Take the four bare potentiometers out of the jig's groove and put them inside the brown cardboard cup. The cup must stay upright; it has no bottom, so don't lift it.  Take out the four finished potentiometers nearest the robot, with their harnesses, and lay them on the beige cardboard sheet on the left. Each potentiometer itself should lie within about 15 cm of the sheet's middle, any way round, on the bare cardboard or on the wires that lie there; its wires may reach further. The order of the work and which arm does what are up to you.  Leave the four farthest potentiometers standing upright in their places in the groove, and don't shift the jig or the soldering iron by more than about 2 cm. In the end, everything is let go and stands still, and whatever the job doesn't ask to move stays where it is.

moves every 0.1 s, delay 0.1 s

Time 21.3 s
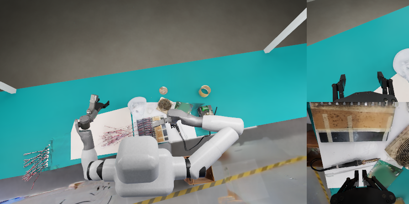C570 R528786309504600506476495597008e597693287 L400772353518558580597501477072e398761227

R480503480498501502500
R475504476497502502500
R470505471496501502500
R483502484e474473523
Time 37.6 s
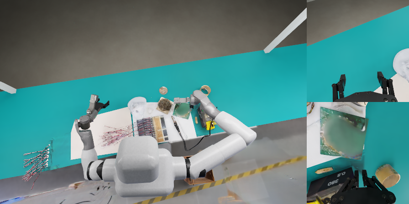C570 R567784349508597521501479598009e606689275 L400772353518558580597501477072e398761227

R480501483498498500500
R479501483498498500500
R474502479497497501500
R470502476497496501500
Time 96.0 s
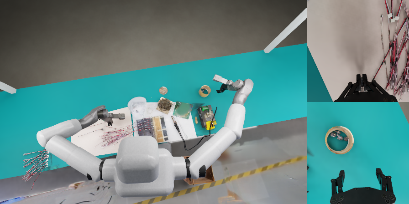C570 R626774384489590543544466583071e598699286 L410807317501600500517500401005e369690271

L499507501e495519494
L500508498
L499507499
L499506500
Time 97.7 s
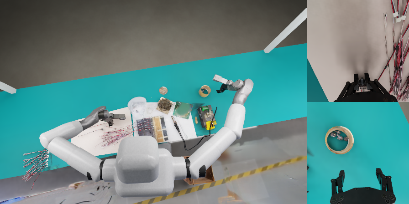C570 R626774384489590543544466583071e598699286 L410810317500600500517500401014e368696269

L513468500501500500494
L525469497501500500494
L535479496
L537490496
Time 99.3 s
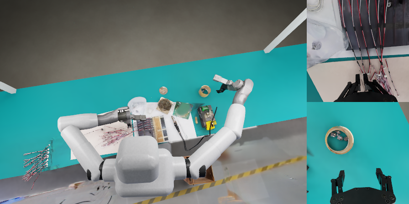C570 R626774384489590543544466583071e598699286 L451797311500600500518500402008e384698289

L536500495
L521499499
L522500498e522494512
L530500496e530496515
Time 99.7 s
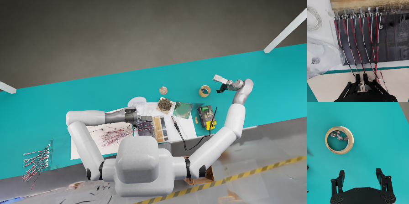C570 R626774384489590543544466583071e598699286 L462797309500600500518500402008e393698296

L536500495
L523500498
L523501496
L530502495e536488511
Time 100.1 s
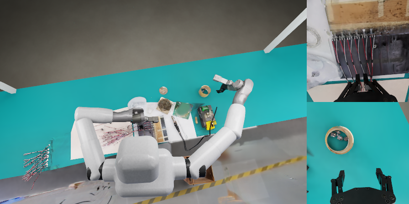C570 R626774384489590543544466583071e598699286 L473797308500600500518500402008e404698301

L537503493e544484512
L520501501
L519504499
L524507497e532492504
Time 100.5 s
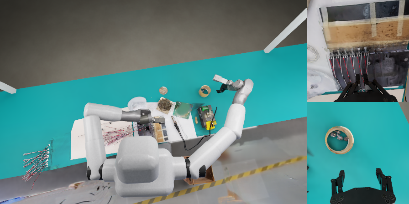C570 R626774384489590543544466583071e598699286 L485798307500600500517500402008e417695305

L526507495e535490503
L519505500
L513504499
L509506498
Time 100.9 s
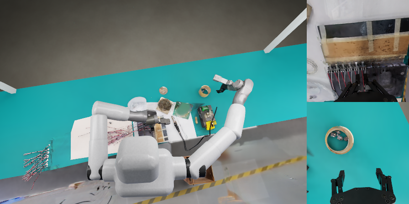C570 R626774384489590543544466583071e598699286 L494801305500600500517500401008e427693307

L507508499e514497500
L506509499e513496499
L504506501
L504506500
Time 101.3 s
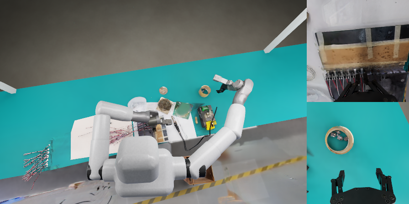C570 R626774384489590543544466583071e598699286 L497803305500600501517500401008e432693307

L504506498
L504507498
L503505499
L502503499
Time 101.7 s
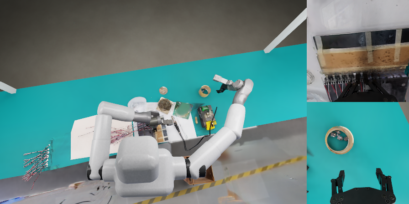C570 R626774384489590543544466583071e598699286 L498805305500600500517500402008e434695307

hold
hold
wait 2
L500507500
L500512500
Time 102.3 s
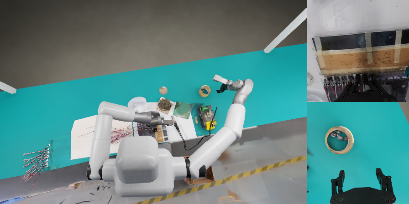C570 R626774384489590543544466583071e598699286 L499806305500600501517501401008e434696307

L498512499
L497509498
L498505499500500500491
L499502500500500500491
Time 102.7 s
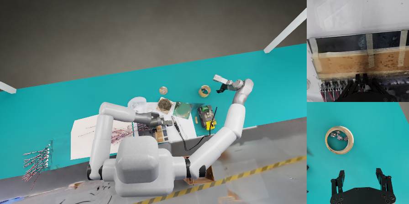C570 R626774384489590543544466583071e598699286 L498810305500600501517501401006e435698307

hold
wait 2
L499492500
L499484500
L500479501
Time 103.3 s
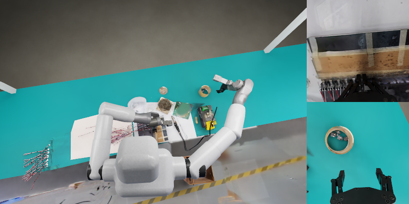C570 R626774384489590543544466583071e598699286 L498809305500600501517500402004e434697307

L500479501
L500487501
L501495501
hold
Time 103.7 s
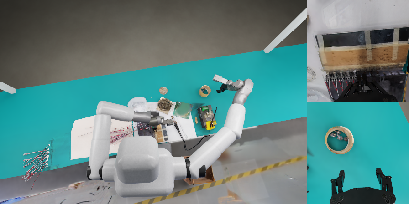C570 R626774384489590543544466583071e598699286 L498803305500600501517501402004e433693307

hold
L490491501
L480483502
L471486505
L467492504
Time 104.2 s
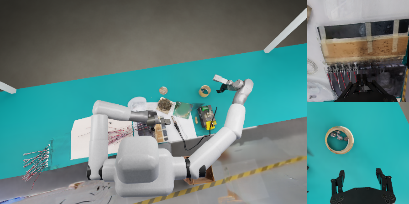C570 R626774384489590543544466583071e598699286 L492799305500600501517501401004e428689306

L463495503e473481495
L477496502e488481496
L476498505
L470499504
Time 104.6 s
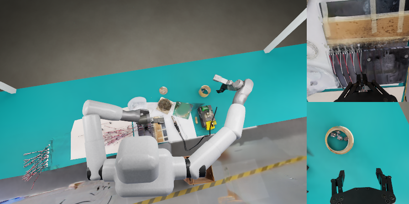C570 R626774384489590543544466583071e598699286 L481797306500600501517501401004e418683304

L463500503
L477499502e485489494
L477499502e485490493
L469499504
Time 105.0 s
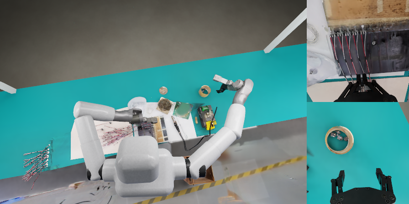C570 R626774384489590543544466583071e598699286 L469797307500600501517501401004e409680301

L463500503
L477500501
L477500502
L470499503e469503486
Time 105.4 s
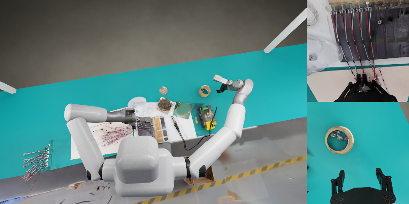C570 R626774384489590543544466583071e598699286 L458797308500600501517501401004e400678297

L463499504e463505481
L478500500
L478500500
L470500503
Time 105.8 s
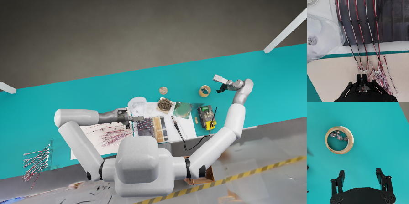C570 R626774384489590543544466583071e598699286 L446797309500600501517501401004e389679291

L463500504e467507476
L477500502e473514482
L479503500
L472504502
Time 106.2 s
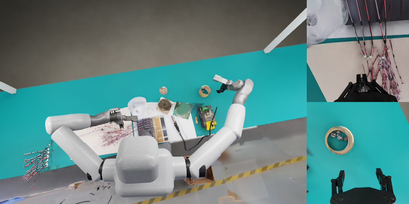C570 R626774384489590543544466583071e598699286 L434798310500600501517501401004e380681283

L463504504e476508475
L477502503e480514481
L482509501
L479514502
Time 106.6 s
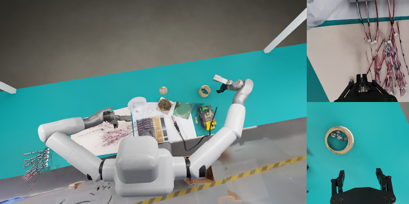C570 R626774384489590543544466583071e598699286 L423799311500600501517501401004e373683275

L476515501e487516486
L481511500e487518486
L490507499
L496508500
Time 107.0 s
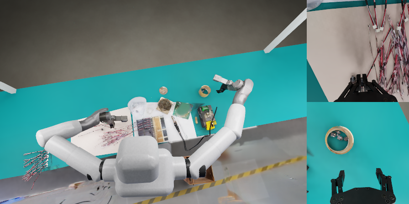C570 R626774384489590543544466583071e598699286 L415804312500600501517501401004e369688271

L498510500
L499511500e496518496
L500509500e495520494
L501508498
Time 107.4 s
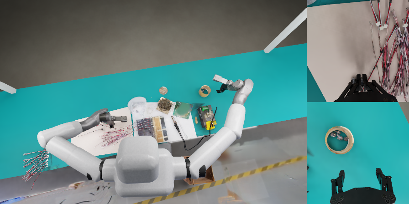C570 R626774384489590543544466583071e598699286 L414808312500600501516501401004e368692270

L500507499
L499507500
L499506500e498510498
L500504500500500500514e498509497
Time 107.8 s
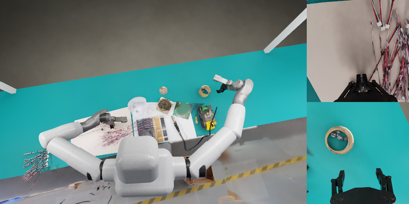C570 R626774384489590543544466583071e598699286 L414811312500600501517501401004e368695270

L501502499499499500511
L500500500499500500508
hold
hold
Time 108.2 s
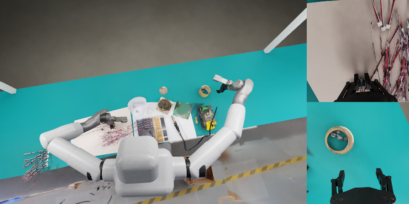C570 R626774384489590543544466583071e598699286 L414811312500600500517500402014e367696269

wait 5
L500485500
L500471500
L515467501501500500494
L530470500501500500494
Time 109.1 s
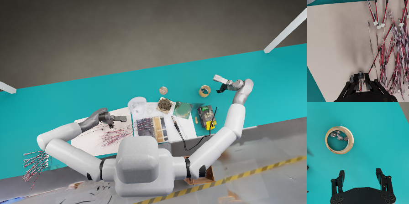C570 R626774384489590543544466583071e598699286 L414804311500600499517499402013e367694268

L539481499e509504515
L538491500e512509519
L538497495
L526498497
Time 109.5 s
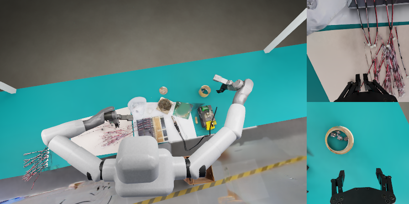C570 R626774384489590543544466583071e598699286 L428797311500600500518500402008e370695274

L526500497
L532501497
L538501497
L526500498e517500518
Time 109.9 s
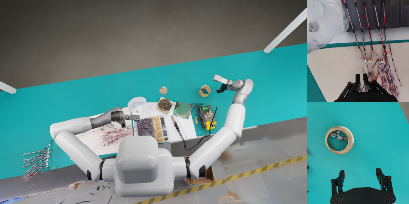C570 R626774384489590543544466583071e598699286 L441797311500600500517500402008e376699281

L524500499
L530500499
L535500499
L523500501
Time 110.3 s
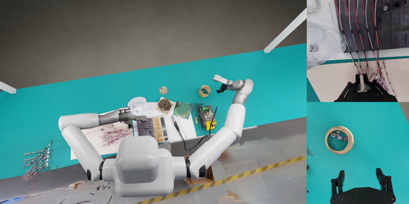C570 R626774384489590543544466583071e598699286 L453797310501600500517499402008e385698290

L523500500
L530500499e529496517
L536499499
L524499501
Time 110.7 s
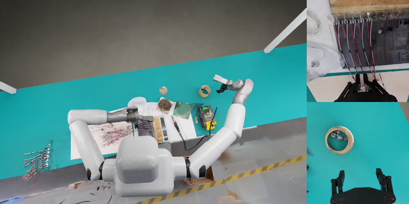C570 R626774384489590543544466583071e598699286 L465797310500600500517500402008e396698298

L526501498
L531503498e534493512
L537502497e540490513
L523501502
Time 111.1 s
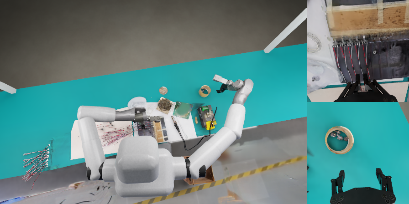C570 R626774384489590543544466583071e598699286 L478798309501600499517499402008e408697303

L523504500
L527507499e533493505
L528507497e535490504
L520505501
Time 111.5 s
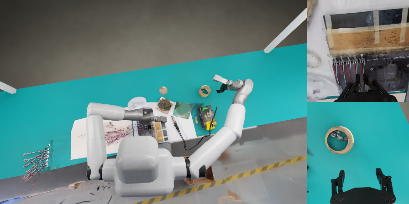C570 R626774384489590543544466583071e598699286 L489800309501600500517500401008e420696306

L514503500
L510506499e517493500
L508508499e516492500
L504508502
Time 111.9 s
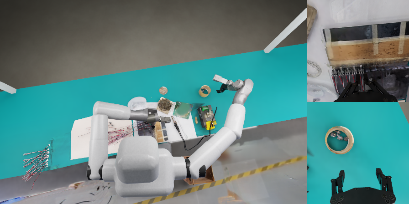C570 R626774384489590543544466583071e598699286 L495802309501600500517500401008e428694307

L504507501
L504506499
L505506498e508499500
L505506498e509499499
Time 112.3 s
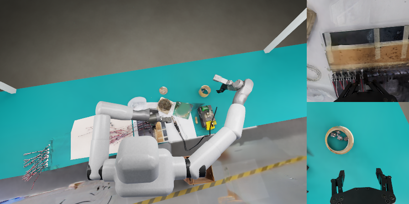C570 R626774384489590543544466583071e598699286 L496804309500600500517500401008e432694307

L503506500
L502503500
L501502499
L500501499
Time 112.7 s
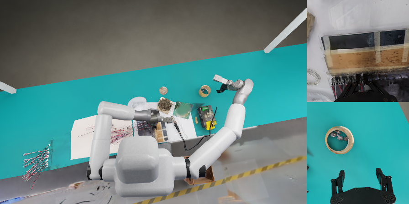C570 R626774384489590543544466583071e598699286 L498806309500600501517501401008e434694307

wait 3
L500506499
L500512499
L498512499
L497509499
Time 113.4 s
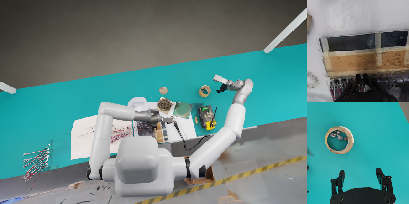C570 R626774384489590543544466583071e598699286 L498809309500600500517500401008e435696307

L498505499500500500492
L499502500500500500492
hold
hold
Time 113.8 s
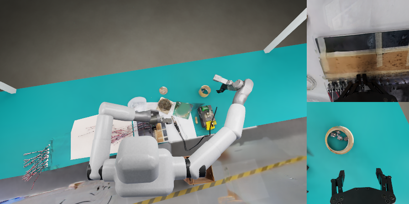C570 R626774384489590543544466583071e598699286 L497811309500600500517500401004e435697307

hold
L499492500
L499484500
L500479500
L500479501
L500487502
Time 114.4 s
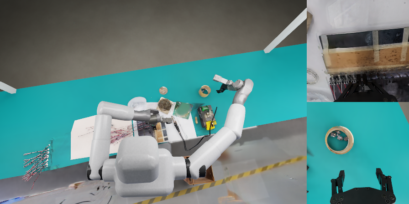C570 R626774384489590543544466583071e598699286 L497805308500600500517500401004e433694307

L501495502
hold
hold
L490491502
L480483504
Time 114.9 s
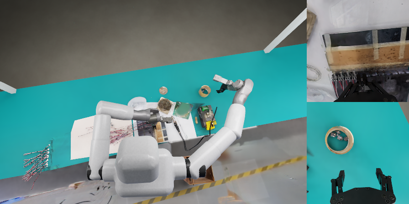C570 R626774384489590543544466583071e598699286 L496802309500600500517500401004e431691307

L471486507
L467492507
L464495506e474480495
L477496503e488480495
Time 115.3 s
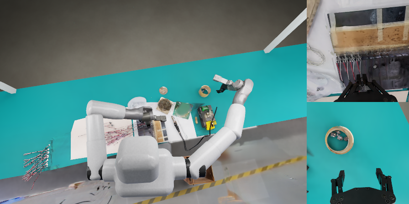C570 R626774384489590543544466583071e598699286 L485798311500600500517500401004e421686305

L476497505
L469499506
L463500507
L477500504
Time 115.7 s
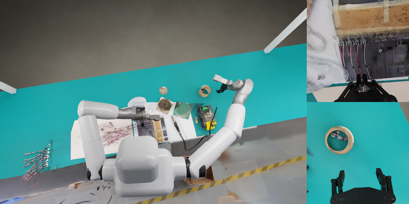C570 R626774384489590543544466583071e598699286 L473797312500600500516500401004e414681303

L477499503
L470499505
L463500507
L477500504
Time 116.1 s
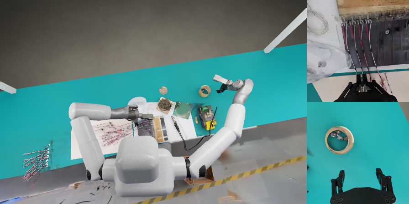C570 R626774384489590543544466583071e598699286 L461797314500600500516500401004e405679299

L476499503e476503490
L470499505e469505486
L465500505
L478500502
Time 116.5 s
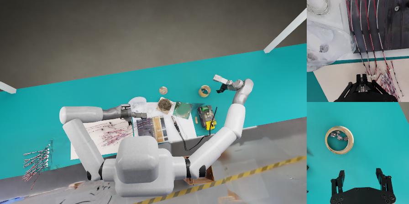C570 R626774384489590543544466583071e598699286 L450797316500600501516501401004e395679294

L477499504e478505487
L470500505e471508482
L465501504
L478500502
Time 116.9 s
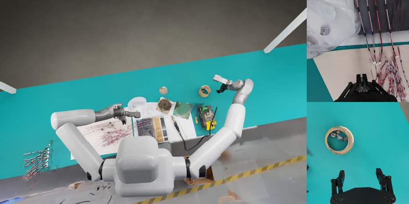C570 R626774384489590543544466583071e598699286 L438797317500600501516501401004e386680288

L477499504e480507484
L470500506e474511479
L465501505
L478500504
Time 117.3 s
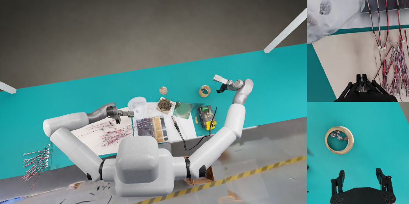C570 R626774384489590543544466583071e598699286 L426797319500600500516500401004e378682281

L476501505e484509484
L470503506e480514480
L466506505
L479503504
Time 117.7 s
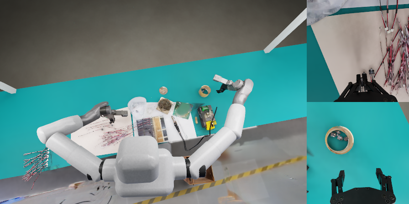C570 R626774384489590543544466583071e598699286 L415798320500600500516500401004e372685274

L479508504e490513488
L477513505e489519487
L478515502
L483511502
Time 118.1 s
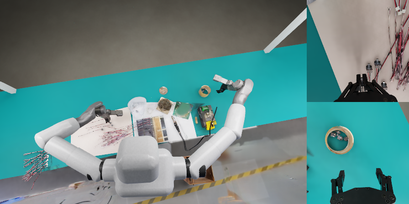C570 R626774384489590543544466583071e598699286 L405802322500600501516501401004e368689269

L488507502
L494509500e496514495
L497511500e496517496
L499511498
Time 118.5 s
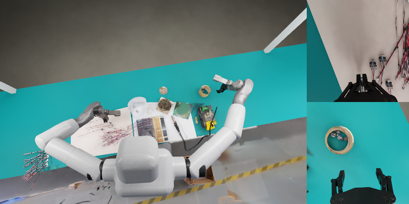C570 R626774384489590543544466583071e598699286 L401806323500600501516501401004e367692268

L499509499
L499507501
L500507501
L500507501
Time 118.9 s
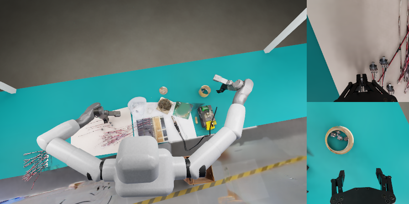C570 R626774384489590543544466583071e598699286 L400809322500600500517500401004e367695268

L500507501
L500504501500500500514e499506498
L501501501500500500511e498505497
L501500500500499499507
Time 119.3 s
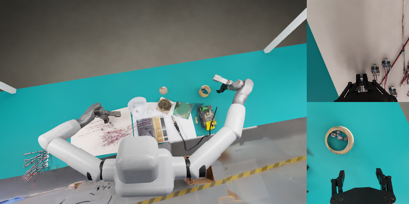C570 R626774384489590543544466583071e598699286 L401811323500600500516500401010e367697268

hold
hold
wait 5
L500489500
L500479500
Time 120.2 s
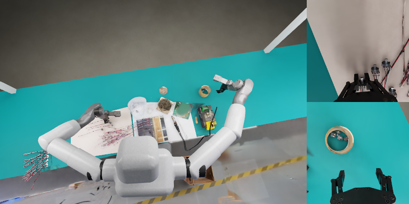C570 R626774384489590543544466583071e598699286 L401811322501600500517500401014e367697267

L497466502501500500540
L494458501501500500540
L488455503501500500540
L485456503501500500527
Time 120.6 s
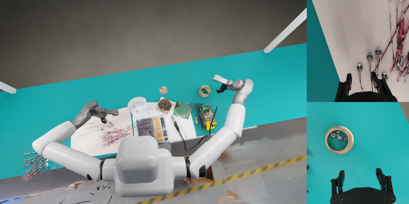C570 R626774384489590543544466583071e598699286 L399797322501600499517499401051e364693261

L485464503501500500514
L488473502501500500505
L493486502
L499495501
